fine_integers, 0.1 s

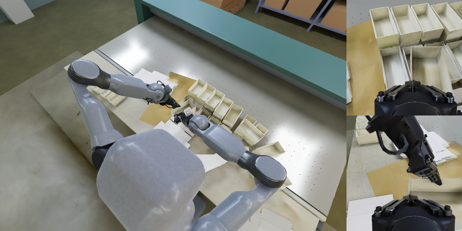R 442 269 153, 17 69 -70, 98 -21 3, 3. L 520 291 154, 55 -19 -82, -25 -97 6, 4. Camera 14 -103 1092, 39 34 -86, 67 -75 0
44159,26864,15341,-19602,-16066,-8494,286,51978,29060,15442,28534,-3376,8925,385

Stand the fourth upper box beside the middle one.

44179,26858,15334,-19610,-16068,-8502,104,52168,29167,15444,28565,-3331,8942,0
